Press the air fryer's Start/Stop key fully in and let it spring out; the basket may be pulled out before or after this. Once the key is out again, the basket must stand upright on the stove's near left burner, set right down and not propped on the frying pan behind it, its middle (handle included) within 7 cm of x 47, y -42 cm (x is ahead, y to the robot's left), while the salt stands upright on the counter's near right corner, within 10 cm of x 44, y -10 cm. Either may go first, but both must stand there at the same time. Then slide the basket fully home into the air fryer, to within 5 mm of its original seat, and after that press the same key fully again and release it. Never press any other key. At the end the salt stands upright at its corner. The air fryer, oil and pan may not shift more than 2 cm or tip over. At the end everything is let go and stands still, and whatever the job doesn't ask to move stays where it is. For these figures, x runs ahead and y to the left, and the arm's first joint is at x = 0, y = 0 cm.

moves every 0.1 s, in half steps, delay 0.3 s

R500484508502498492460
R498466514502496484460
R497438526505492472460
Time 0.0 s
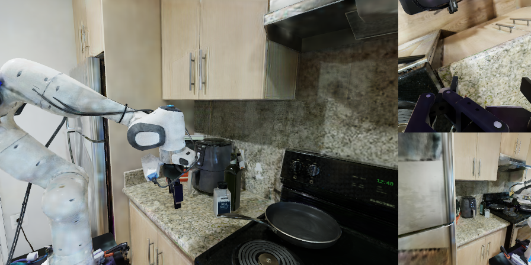C509 R482593422500598518466483593088e369499379

R494414538507490460460
R490400543508488455460
R485394546509488451460
R483394545512488449460
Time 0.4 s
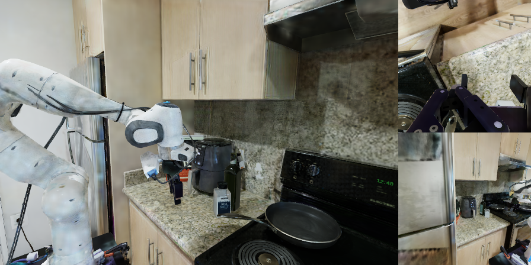C509 R483587424508598519462485592054e364502377

R484396543512488449466
R484398543512490449476
R486400544509490451486
R487414538508492457500
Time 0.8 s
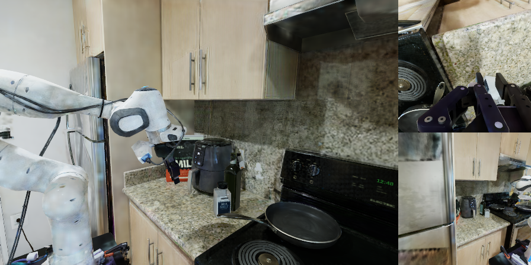C509 R482572431528593525454491588014e352512372

R489426532506492462500
R492454521505496474500
R497476512504498485500
R498492506502500492500
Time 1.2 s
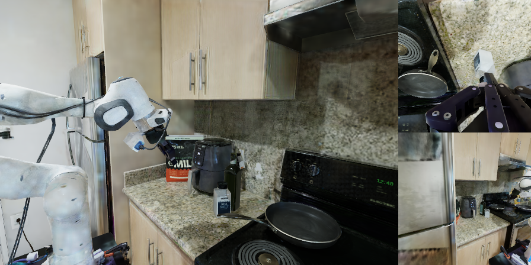C509 R481558437546583530447498585000e344522368

R501498504
R503498503
R503498503
hold
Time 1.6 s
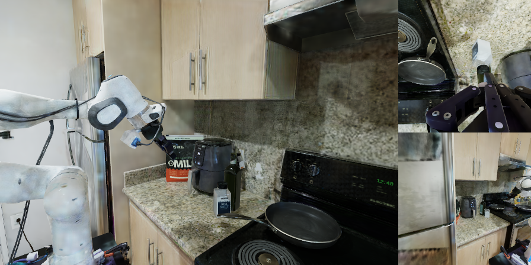C509 R480555438549581532446499584000e341526366

hold
hold
hold
hold
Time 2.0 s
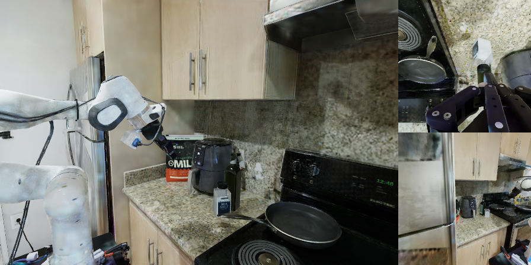C509 R481555438551580532446500584000e342526366

hold
hold
hold
R497504524
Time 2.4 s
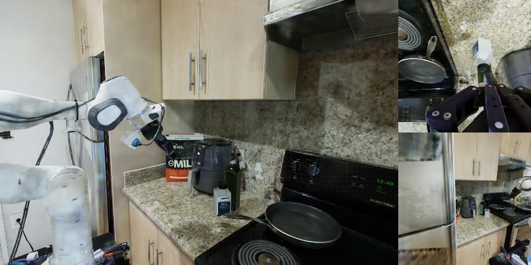C509 R480555438551580532447500585000e342526365

R497506547500498500500
R496510576501496498500
R495514592500494500500
R499518595501494502500
R500518599501492504500
R501518602503494505500
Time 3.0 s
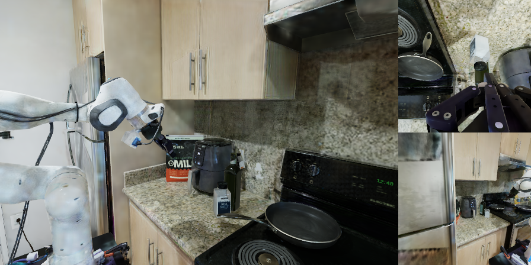C509 R479555446553578533446502584000e343525365

R501518602503494505500
R502516604503494505500
R502514606500494506500
R504510607500494506500
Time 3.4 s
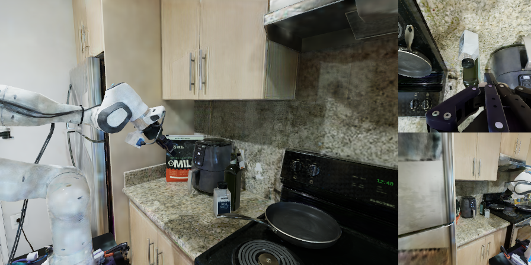C509 R478558459553577535443502582000e349519366

R505510609500494506500
R507510612502494507500
R507512610502494507500
R507512612502494507500
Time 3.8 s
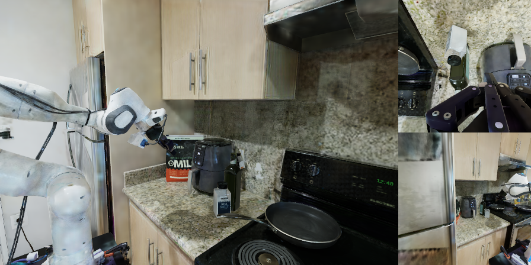C509 R476560471552577536441502580000e354512369

R506514614502494507500
R505514611502494507500
R507514612502494507500
R507514612502496507500
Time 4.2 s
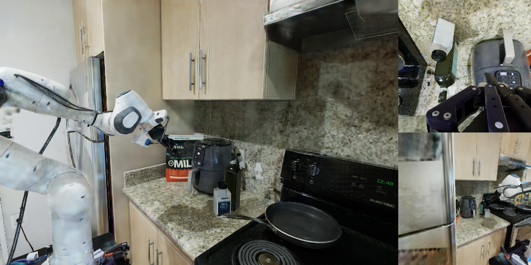C509 R475562487552576539438502578000e362503377

R510514608500496506500
R514514606
R520512595499498504500
R525510584
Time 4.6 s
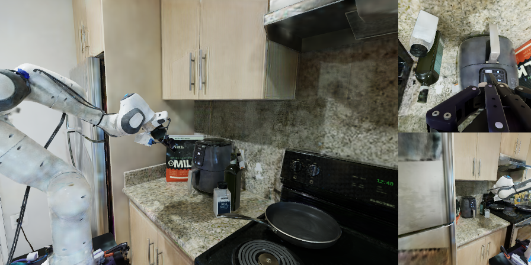C509 R473564502549576542434501576000e369498385

R526508571499498502500
R526504555
R525502544
R525502538
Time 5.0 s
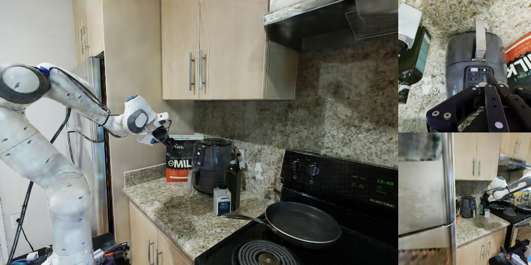C509 R472566514548577543433501574000e374494393

R522500533
R523502529
R524500527500502500500
R524500527
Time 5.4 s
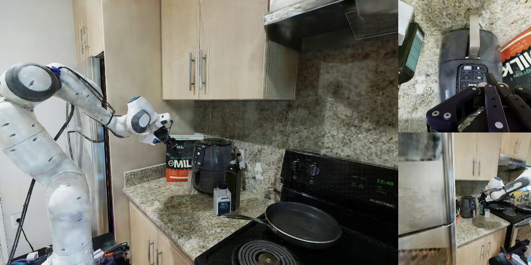C509 R472566518547577543432500573000e377493397

R524502527
R523500521
R523500515
R524498511
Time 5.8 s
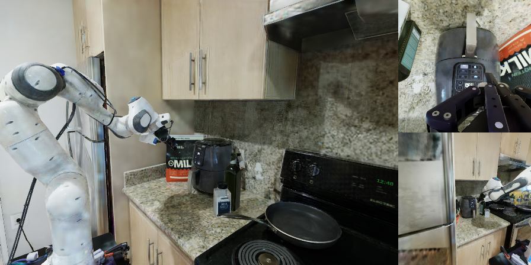C509 R472567522548576544432501573000e379492400

R525498507
R523498506
R523498506
R521498506
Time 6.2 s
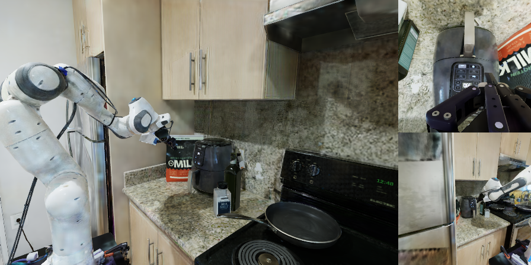C509 R472567523548576544432500573000e379492401

R513500506
R507500504
R499502502
R496500499
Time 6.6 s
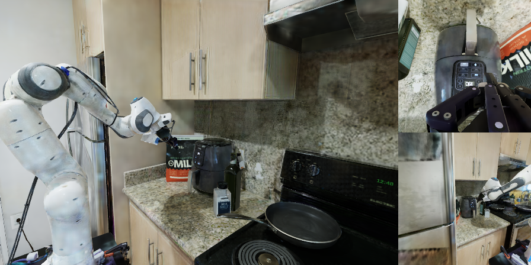C509 R475567524548576543433500574000e380492403

R497500497
R497500495
R500498494
R500498494
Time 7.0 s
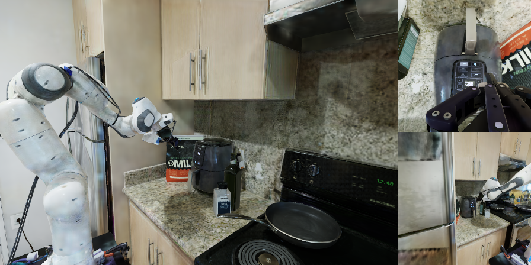C509 R475567525548577543433500574000e382492404

R500498494
R500498494
R500498494
R511516499497502503500
R524534503494508507500
R543556510491512512500
R554572523489516518500
R554572531491516518500
R555574540492518521500
R557578543492518523500
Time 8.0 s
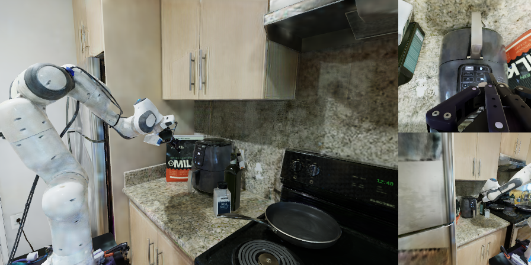C509 R479572523548580537436502577000e385491407

R553574542494518521500
R552570543494516521500
R548564544497514520500
R540556542497512518500
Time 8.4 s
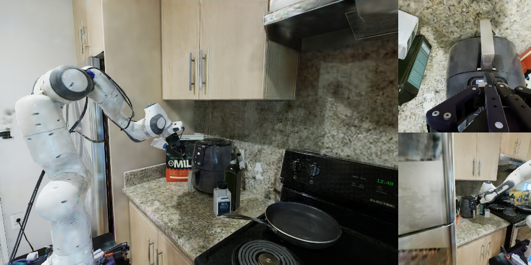C509 R487582525545585528443503582000e397491414

R533548540498512516500
R521538535499508512500
R517528536499506510500
R514520533500504508500
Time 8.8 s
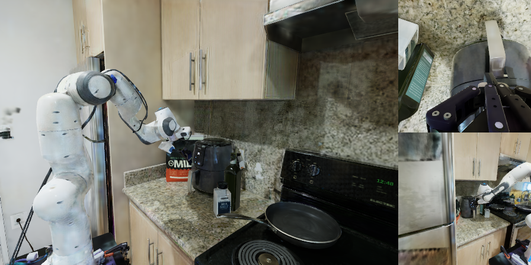C509 R494590528541589522449502586000e411492418

R510516532500504506500
R508516531500502506500
R506516531500502506500
R504516530500500506500
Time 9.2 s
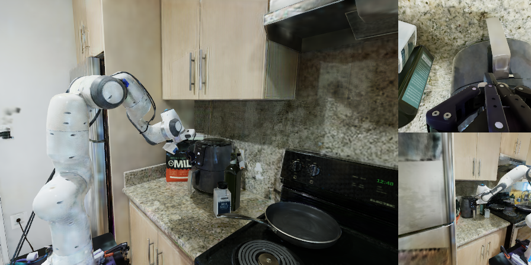C509 R498592530539590520451502587000e419494420

R502516530
R497516526
R492516521
R489514518
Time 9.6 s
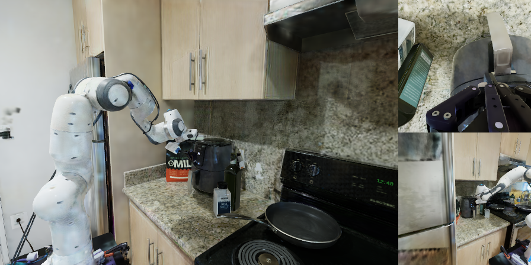C509 R501592532539590520452501588000e422495421

R489514518
R490510514
R495508509
R501504502
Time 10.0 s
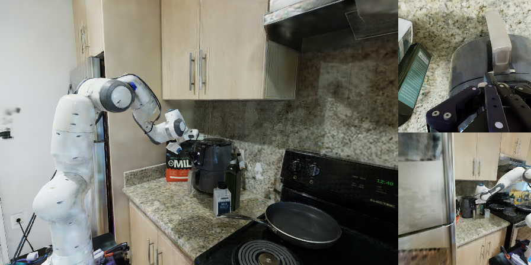C509 R500593533538590520451501587000e424496422

R504502499
hold
hold
hold
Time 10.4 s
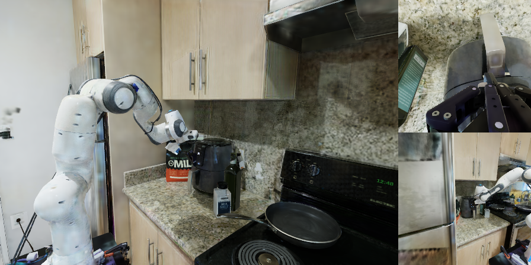C509 R500594534536591520452500587000e425497422

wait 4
R505498504
R512498509
R517498513
R519500515
R517502515
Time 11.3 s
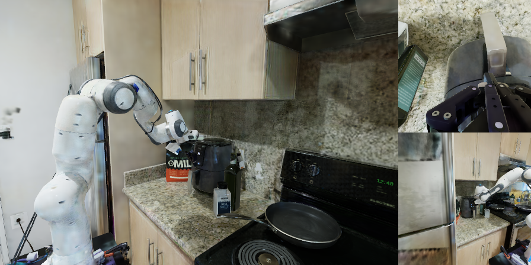C509 R501594535537591520451500587000e426497423

R516504517
R516504517
R516504517
R511504513
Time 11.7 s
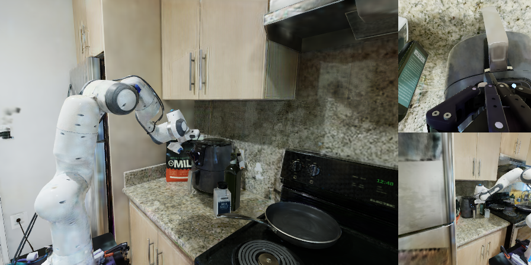C509 R503593536537591520452501588000e427498423

R508504510
R506502510
R506502510
R506502510
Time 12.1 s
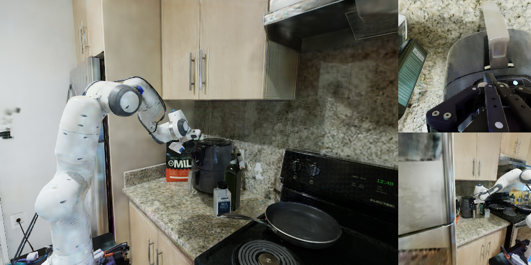C509 R504594537537591520452501588000e429498424

R506502510
R506500510
R506500510
R506498510
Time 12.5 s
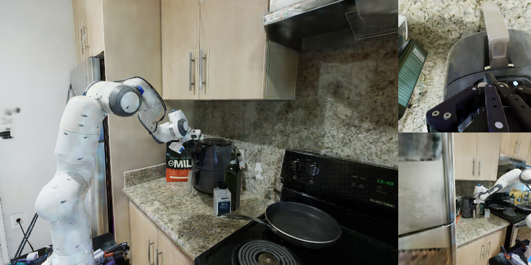C509 R504594537537591519452501588000e429499424

R506498510
R506498510
R506498510
R506498510
R492498500
R482498491
R475498487
R466500487501492502500
R458500486500486506500
R458498486498486506500
R459496484498482506500
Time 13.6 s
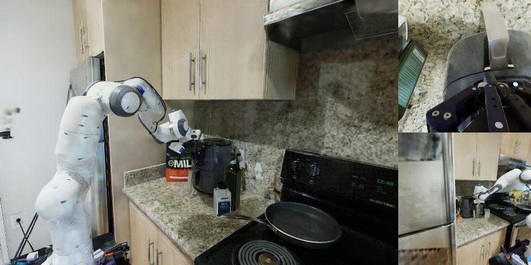C509 R504594537537591519452501588000e429499424

R459496483496482505500
R462496479496482505500
R463498477494480507500
R463498475494480507500
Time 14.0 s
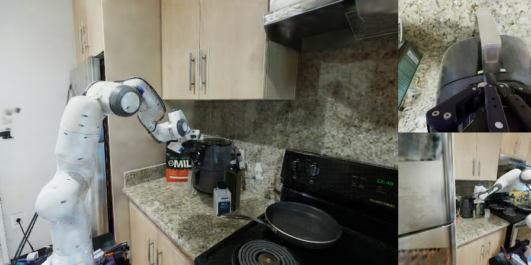C509 R500594539533592521446500584000e429499424

R468498474494484507500
R473500472495488505500
R477500471495492503500
R477500469495494503500
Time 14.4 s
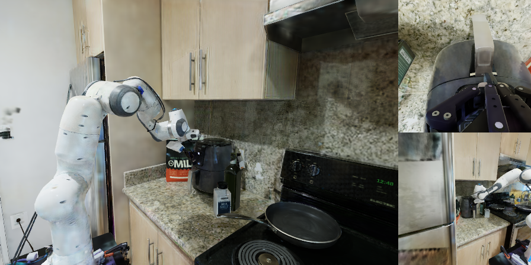C509 R498594540529593522440499580000e429498424

R479500469496496501500
R479500469
R483500470
R485498477
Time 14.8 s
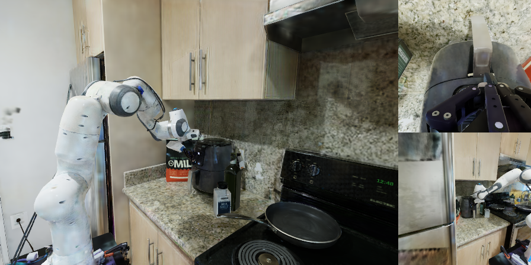C509 R497594540527593523438499578000e428498424

R492498485
R497498495
hold
R503500505
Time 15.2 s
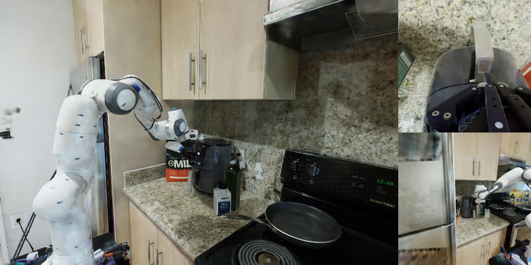C509 R495594536527594521437500578000e426497422

R504502507
R502502507
R502502507
R502502507
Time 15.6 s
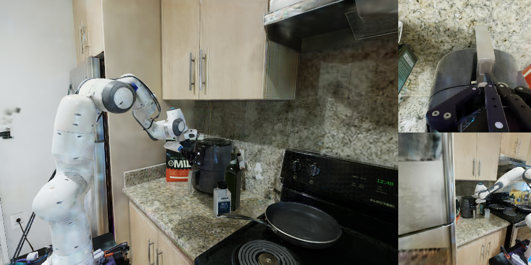C509 R494594535527594521437501578000e424496422

R502502507
R502502507
R502502507
R509520513501500502540
R514540516501500502540
R521558522502500501540
R526568526501500498540
R524558525501502498530
R522550527501502498521
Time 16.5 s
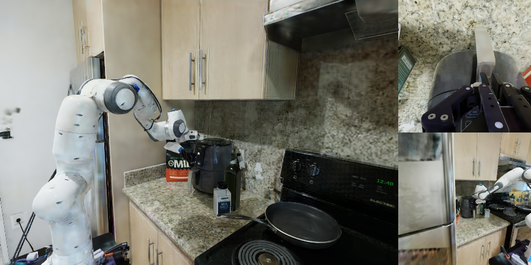C509 R495598536526594521437500577022e427498423

R520538526502502499511
R518530524
R517526521
R516522519501504496500
